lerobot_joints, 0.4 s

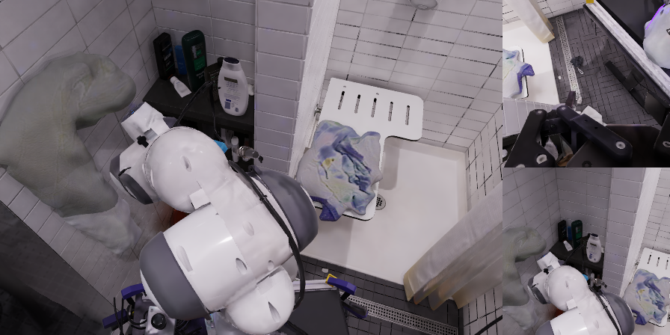R joints 10 -28 16 -157 -15 103 -20, 250 28 205, -24 -50 -83, -78 61 -14, 85. Camera -264 -2 1054, 59 -6 -80, -11 -99 0
{"j1.pos": 10.5, "j2.pos": -27.6, "j3.pos": 16.0, "j4.pos": -157.4, "j5.pos": -15.5, "j6.pos": 103.4, "j7.pos": -19.6, "grip.pos": 100}

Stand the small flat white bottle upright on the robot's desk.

{"j1.pos": 5.2, "j2.pos": -15.1, "j3.pos": 15.3, "j4.pos": -160.1, "j5.pos": -39.2, "j6.pos": 118.5, "j7.pos": -26.6, "grip.pos": 100}
